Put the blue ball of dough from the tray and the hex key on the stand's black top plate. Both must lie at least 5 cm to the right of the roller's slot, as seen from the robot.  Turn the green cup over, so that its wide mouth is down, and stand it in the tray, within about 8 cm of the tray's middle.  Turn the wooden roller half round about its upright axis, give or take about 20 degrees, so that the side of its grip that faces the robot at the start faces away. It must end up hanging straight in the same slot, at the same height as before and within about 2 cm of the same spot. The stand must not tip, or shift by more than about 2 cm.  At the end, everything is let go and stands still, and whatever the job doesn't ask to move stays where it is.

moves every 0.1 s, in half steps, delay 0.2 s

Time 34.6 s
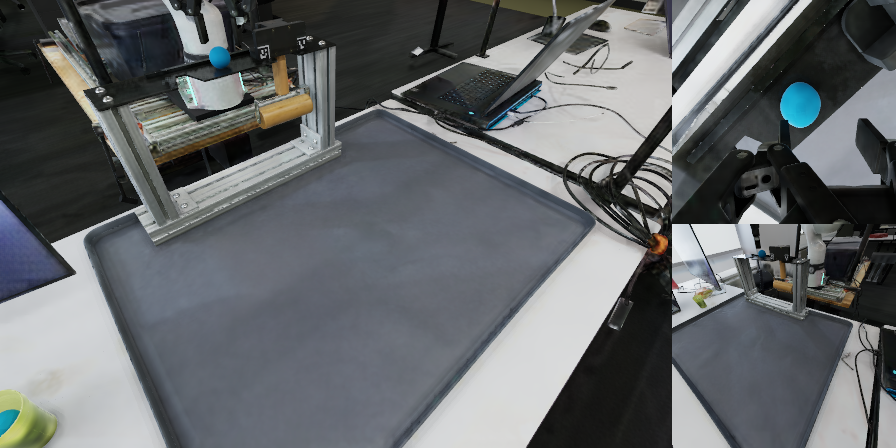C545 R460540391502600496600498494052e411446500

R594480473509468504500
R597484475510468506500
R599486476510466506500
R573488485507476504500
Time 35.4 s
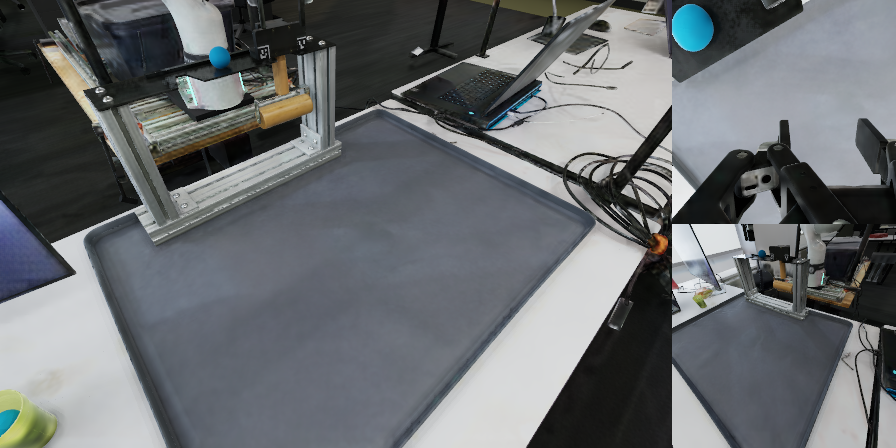C545 R485536383502600497597499524052e419445485

R598520526507464504500
R583522526505468503500
R580528531505468503500
R579532533502466501500
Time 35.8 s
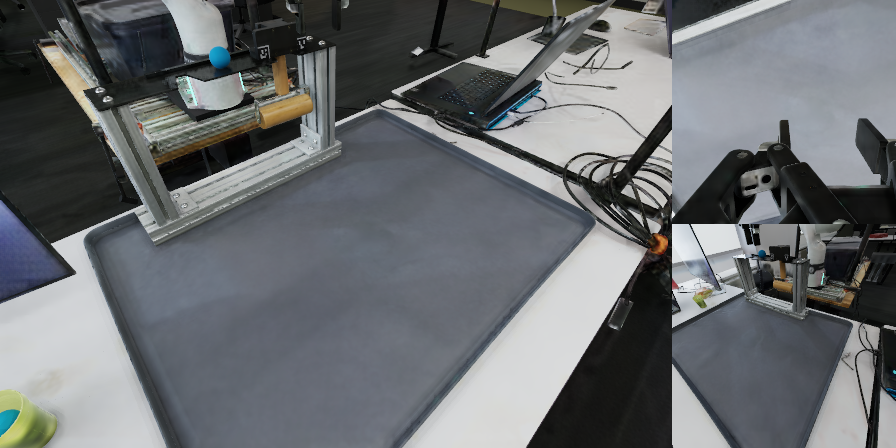C545 R498538387501600499591500541052e423445480

R582536536502466501500
R582542543500468500500
R582544545500468500500
R579546548500468500500
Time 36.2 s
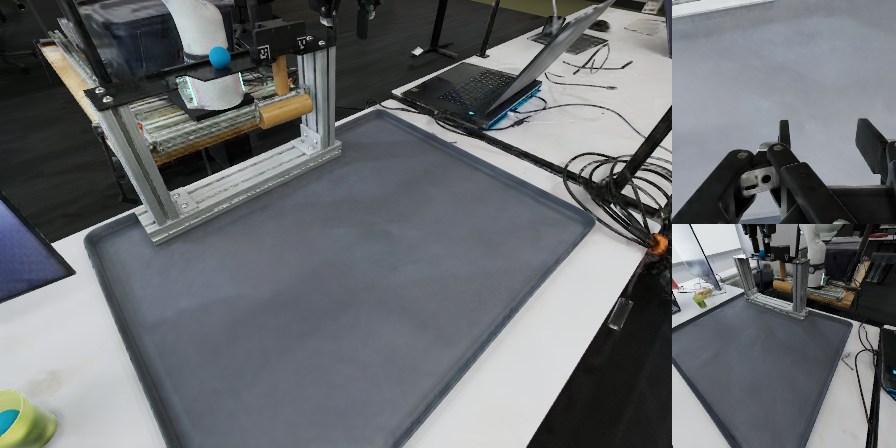C545 R508544392500600500583500556052e427446476

R556534533501478502500
R554536533501478502500
R557538535500476500500
R569542542498470501500
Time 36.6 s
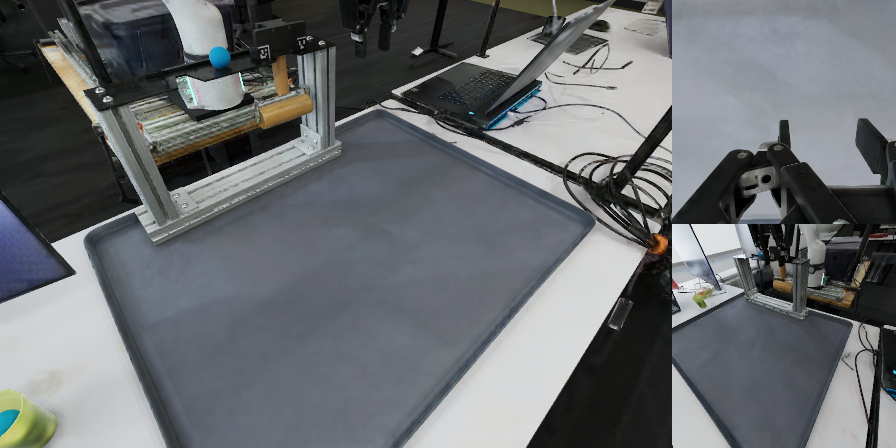C545 R518550399500600501575499566052e430447473

R554532533498478501500
R557536535499478502500
R559538536499474502500
R568542540497470503500
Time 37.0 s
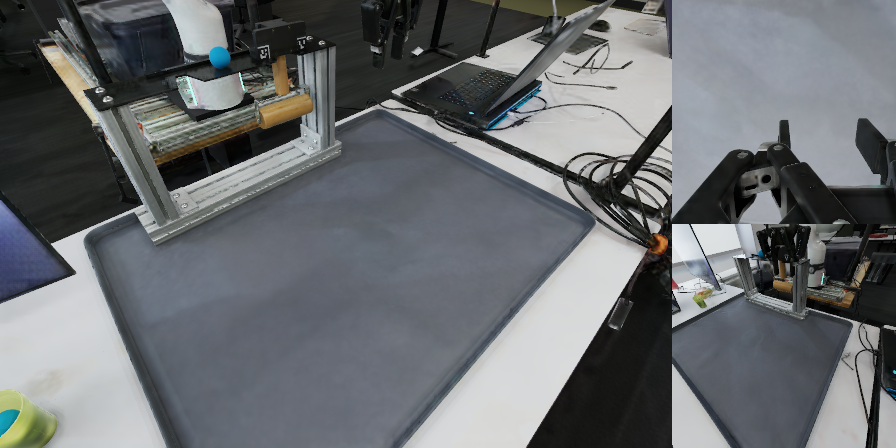C545 R526555405501600502567498575052e434448471

R555534529497478503500
R558536530497476503500
R560538532497474503500
R570544539496470501500
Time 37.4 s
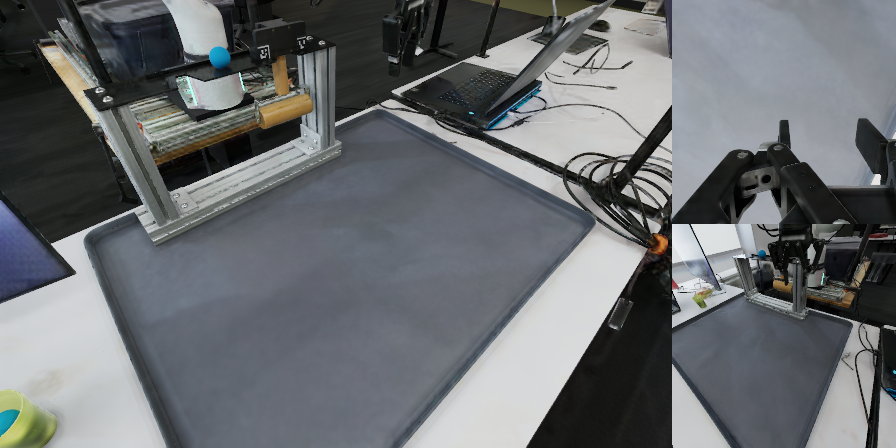C545 R533561410501600502557498582052e438449468

R556534531496478501500
R558536532497476503500
R563538533497474503500
R572542539498470501500
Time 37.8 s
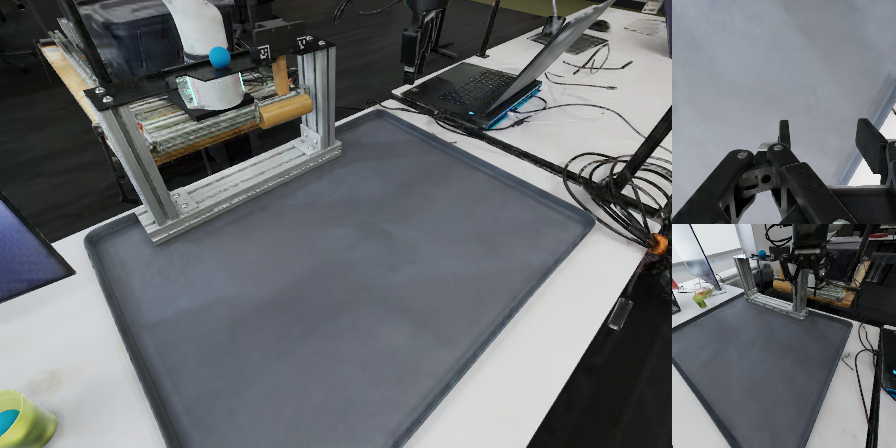C545 R540566416501600502548498588052e443451466

R560534530498478501500
R561538534498476501500
R565540535496474501500
R573544543496470501500
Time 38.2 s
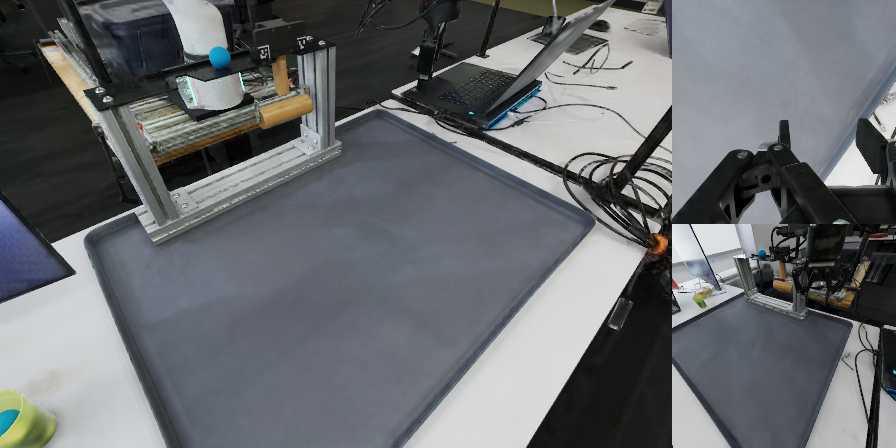C545 R548572421501600502537498593052e448454463

R559536534496478501500
R563538535498476501500
R567540534498474501500
R575544540496470501500
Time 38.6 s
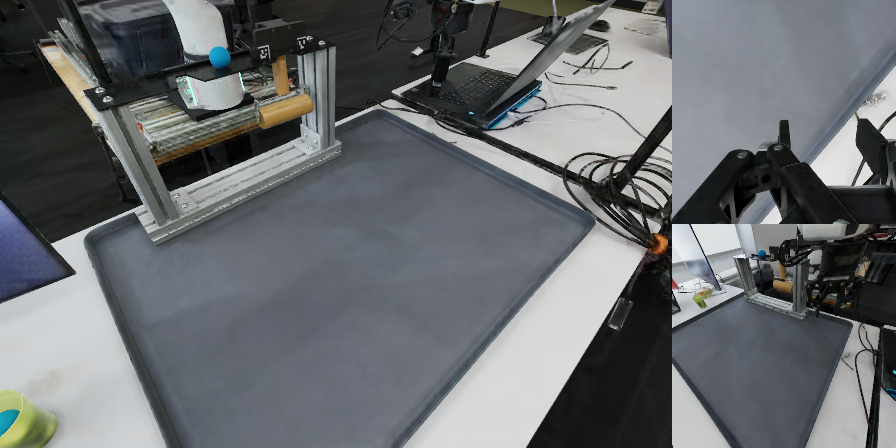C545 R557578427501600502524498597052e455458460

R560536532496478501500
R564540537496476501500
R568542538498472501500
R575546542498468501500
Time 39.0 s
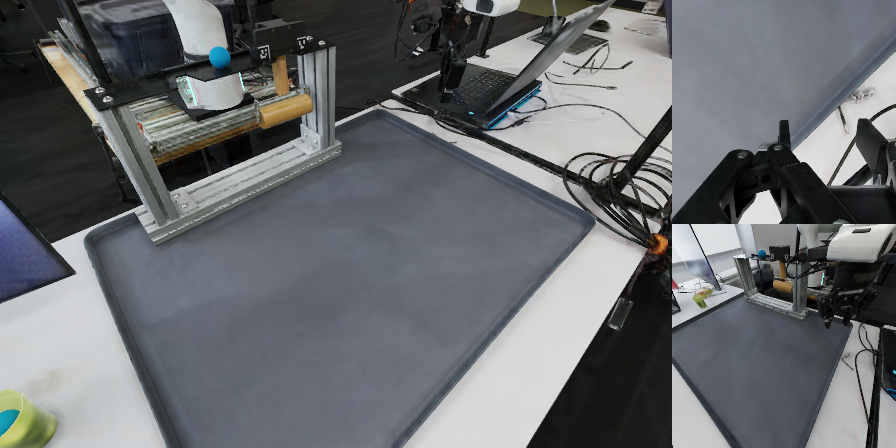C545 R564584433500600502512498599052e461463458

R576554544498470501500
R571556541498474501500
R563554535496478501500
R555544529496482499500
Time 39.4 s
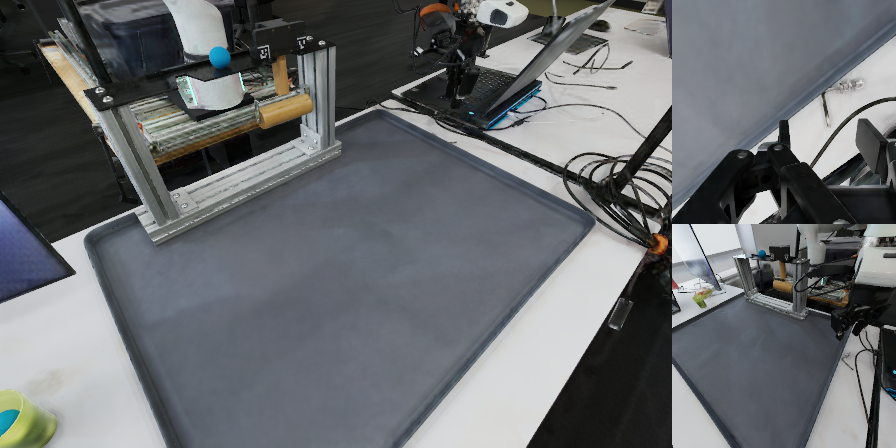C545 R573590439500600502497498600052e468469456

R545538521496486499500
R535532514496488499500
R527528509496490499500
R522524507496492499500
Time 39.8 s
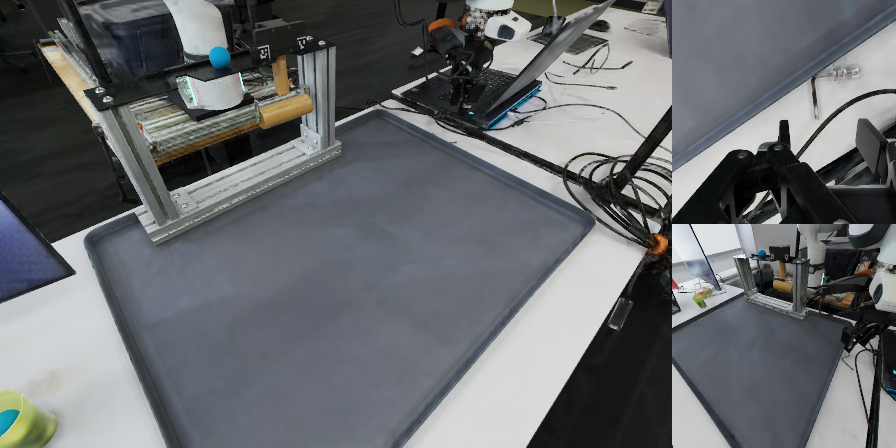C545 R578597443500600502490498599052e473475455

R520522507496494501500
R519522509496494501500
R519520509496494499500
R517520508496494499500
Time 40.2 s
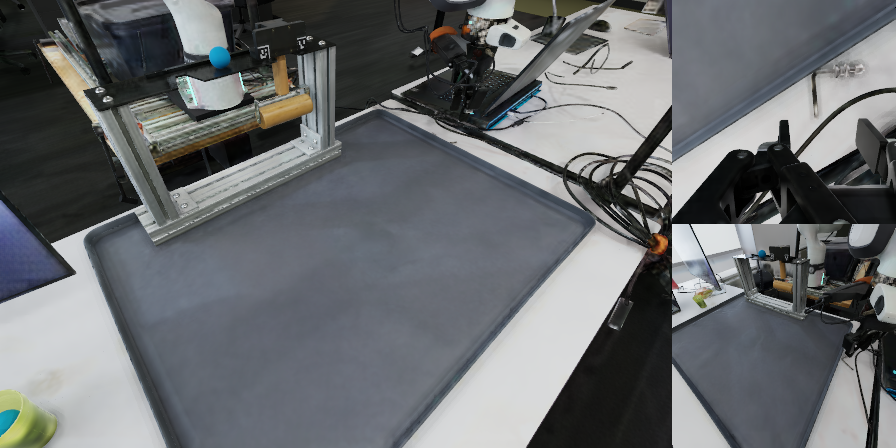C545 R579600443500600502488498599052e475477455

R516514506496496499500
R514508505
R513504503
R511502503494498500500
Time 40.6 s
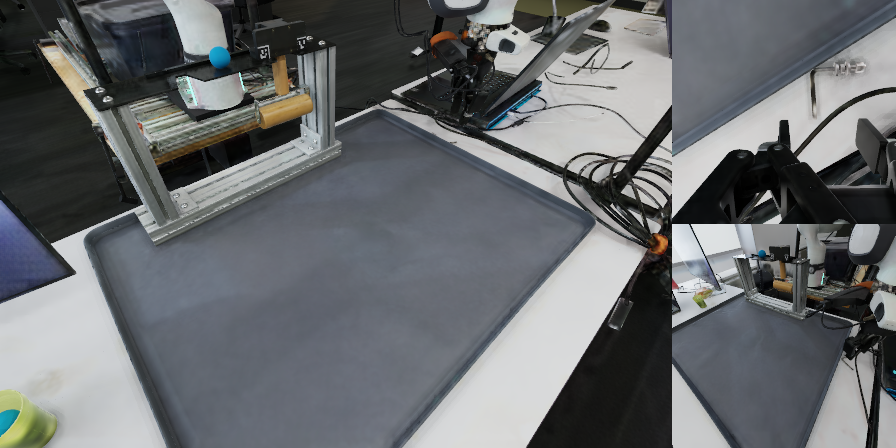C545 R580602444500600503487497599052e476479454

R511502503494496500500
R509504504
R509504504
R507504502
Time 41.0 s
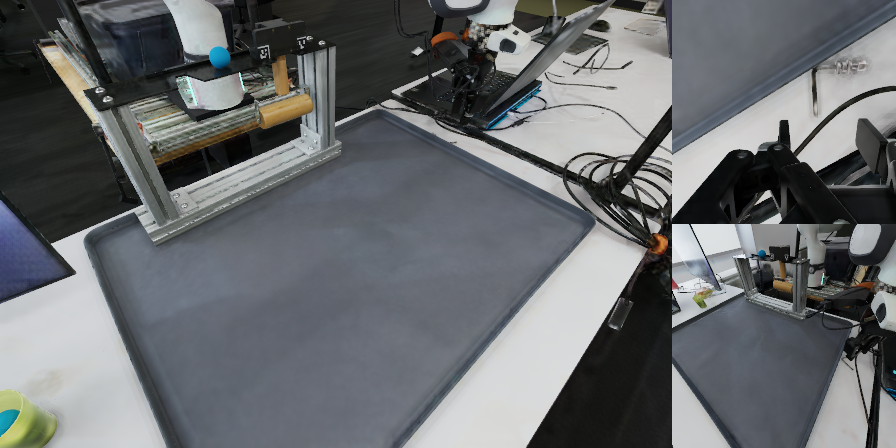C545 R581602444500600501485499599052e477479455

R504502499
hold
hold
hold
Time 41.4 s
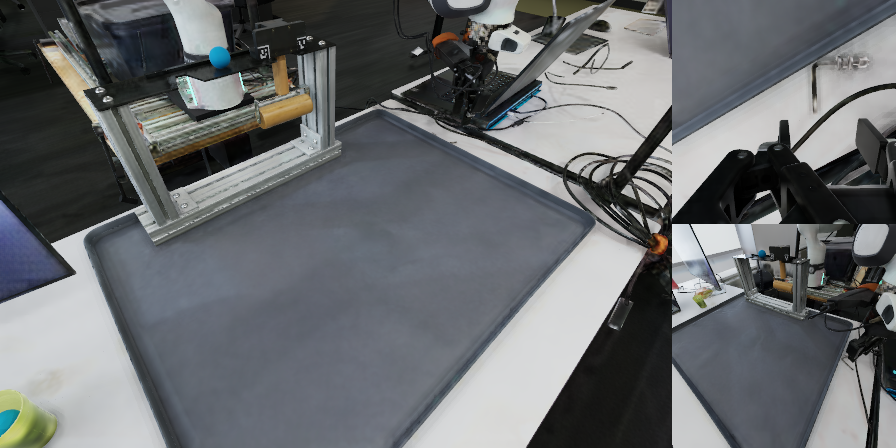C545 R582603445500600500484500599052e477480455

hold
hold
R493518504502496499486
R489538507502490499486
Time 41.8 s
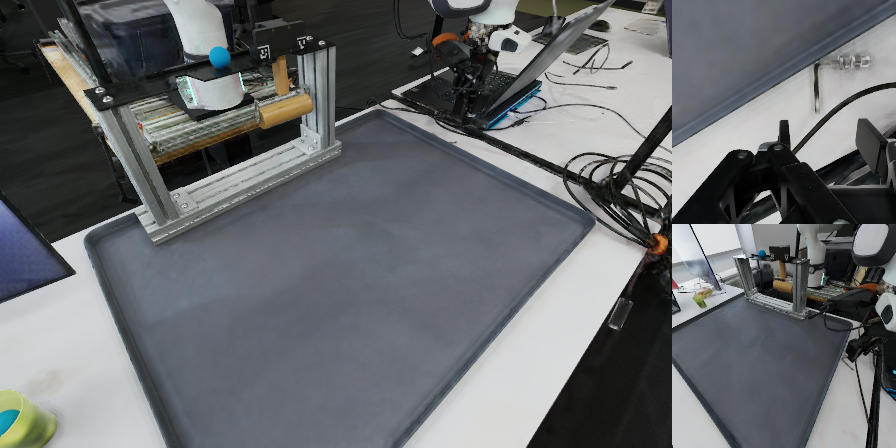C545 R582603444500600500485500599052e478480455

R484558508502484501474
R480566509502482501485
R481552507502484501486
R485544504500488500500
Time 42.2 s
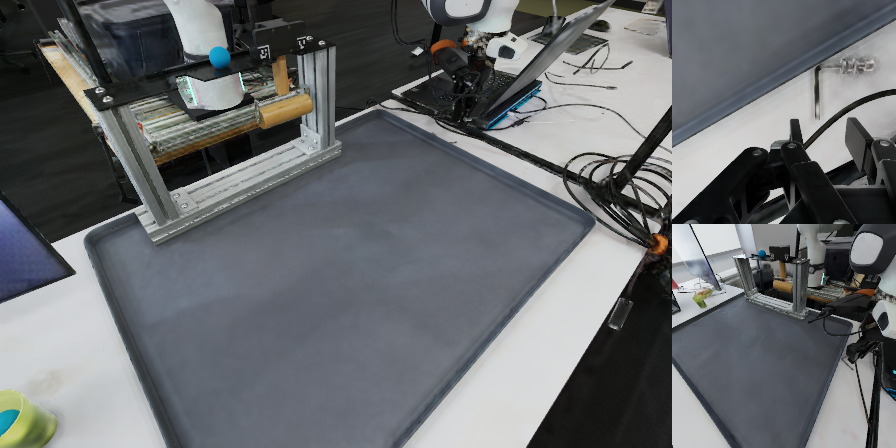C545 R581609445500600500481500598027e479482454

R488534503500490500500
R490530503500492500500
R490526503500494500500
R492522502
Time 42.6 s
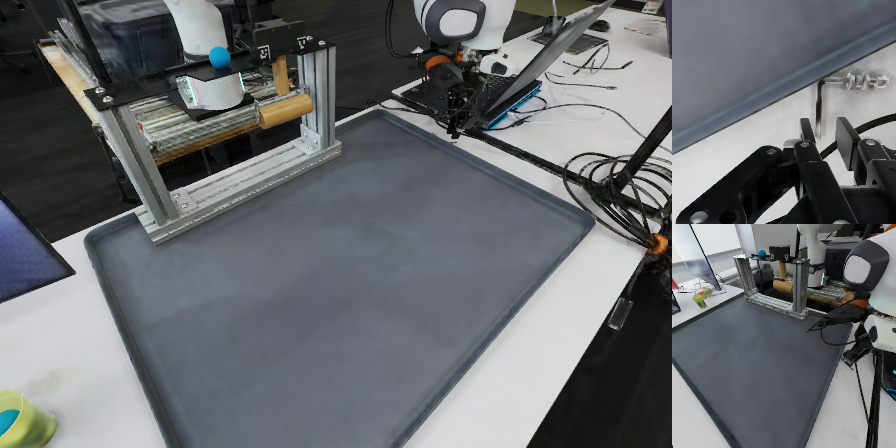C545 R580615445500600500478500598023e481486453

R492520500
R494518502
R494516502
R496516501
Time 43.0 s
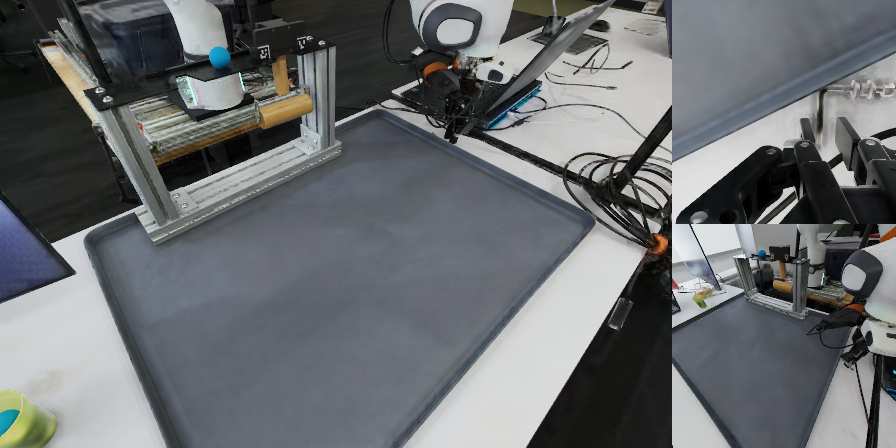C545 R580619446500600500478500598023e482487453

R496512501
R498508499
R498506499
R498506499
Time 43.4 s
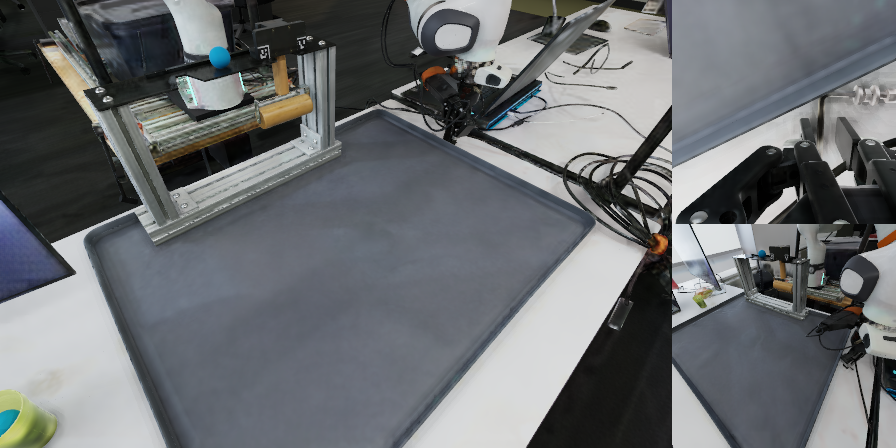C545 R580621446500600500478500597023e482488453

R498506499
R498506499
R498506499500496500477
R498506499500496500477
R498506499500496500480
R496506499502496499491
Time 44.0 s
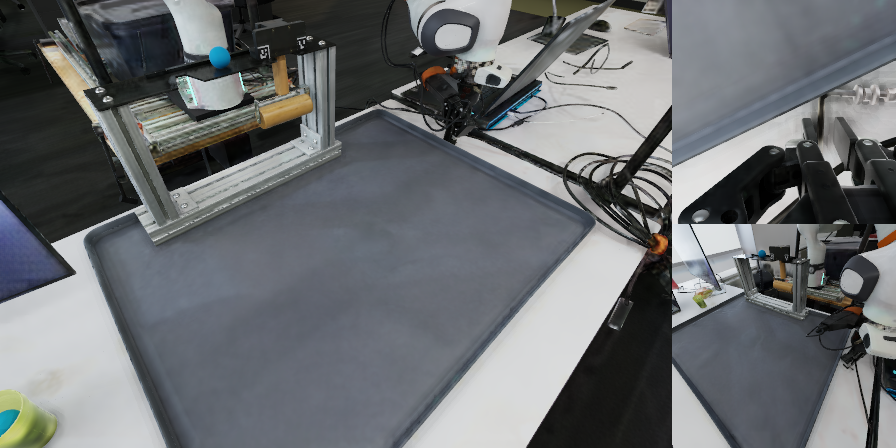C545 R580621446500600500478500597009e482488453

R496506499502498499494
R496506499502498499494
R494506500502500499494
R494506502
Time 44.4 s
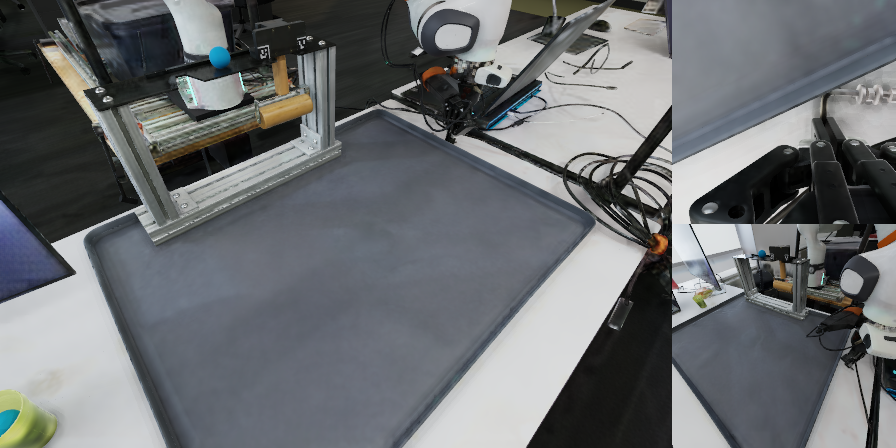C545 R580621446500600500476500597006e482488453

R494506502
R494506502
R494506502
R494506502
R494506502
R494506502
R494506502
R494506502
R494506502
R494506502
R494506502
R501482496
R507460488
R500416484
R493372481502504501494
R457354472503514503494
